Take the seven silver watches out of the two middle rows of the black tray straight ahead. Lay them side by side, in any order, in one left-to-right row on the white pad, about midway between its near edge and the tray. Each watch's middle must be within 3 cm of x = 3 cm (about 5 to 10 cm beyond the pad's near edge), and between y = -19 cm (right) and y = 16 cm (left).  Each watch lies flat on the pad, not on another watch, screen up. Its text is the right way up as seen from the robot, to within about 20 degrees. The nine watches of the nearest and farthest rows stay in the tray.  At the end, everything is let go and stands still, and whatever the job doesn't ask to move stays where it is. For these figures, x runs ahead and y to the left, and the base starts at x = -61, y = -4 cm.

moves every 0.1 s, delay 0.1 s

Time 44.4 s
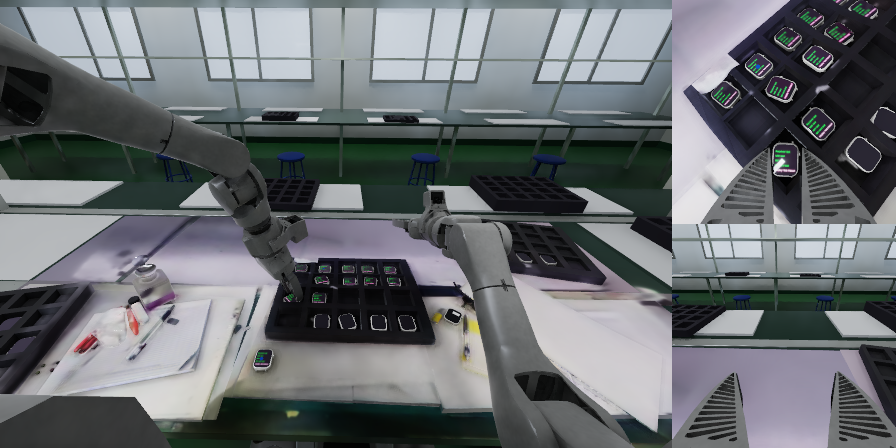C530 R564608445500544590600500500119e555590288 L474629384518597517570500428036e423490319 E500530

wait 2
L499496500500500500505
L498492500500500500505
L497489501
L499492501
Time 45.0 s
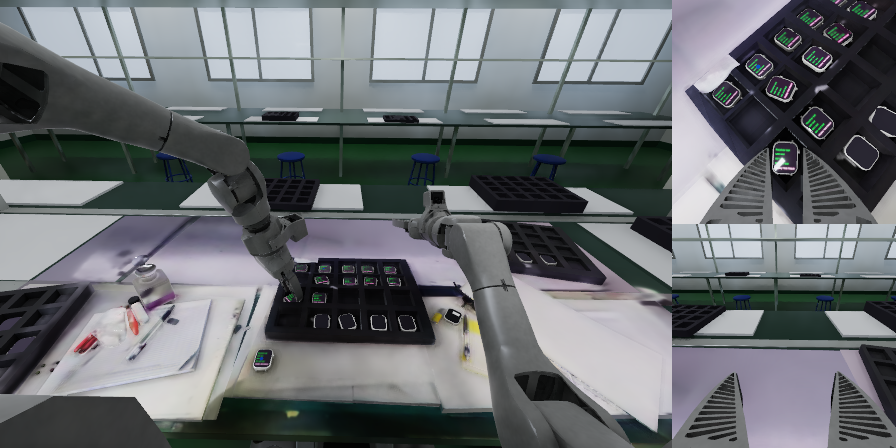C530 R564608445500544590600500500119e555590288 L473627384518597517570500428040e423489318 E500530

L500496501500500500495
L501498500499500500495
hold
hold
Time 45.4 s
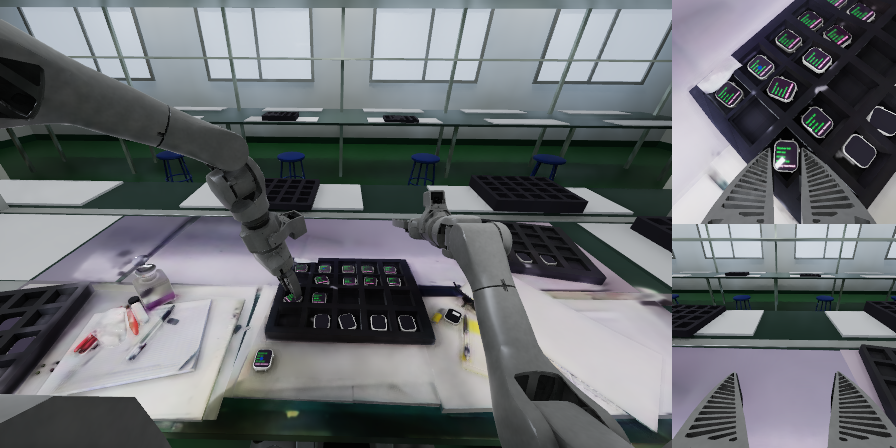C530 R564608445500544590600500500119e555590288 L473626384517597517570500428035e423489318 E500530

hold
hold
L501502501
L500506501
L500508500
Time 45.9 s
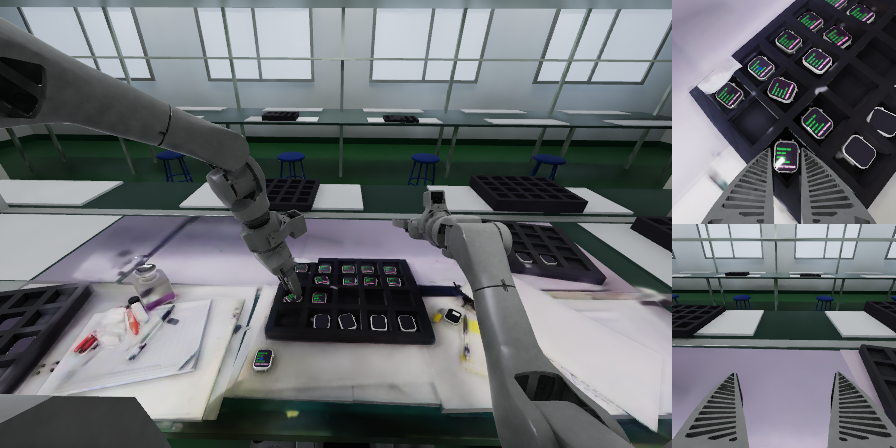C530 R564608445500544590600500500119e555590288 L473627384517597516570499428035e423489318 E500530

L501508501
L500506501
L499506502
L499507503
